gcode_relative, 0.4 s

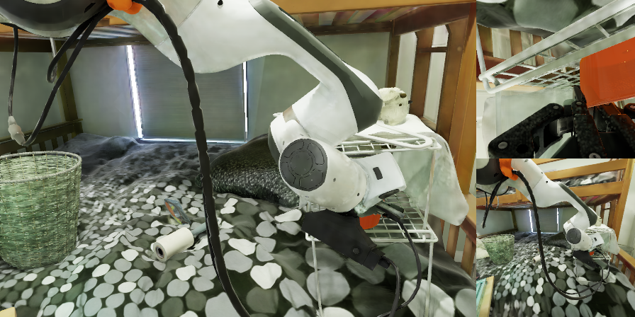R 789 -113 224, 84 18 -52, -13 98 13, 8. Camera 208 -476 541, 52 80 -30, 83 -55 -5

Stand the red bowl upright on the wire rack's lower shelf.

G91 G1 X0.3 Y0.3 Z0.0 A0.0 B0.0 C0.0 S0.0
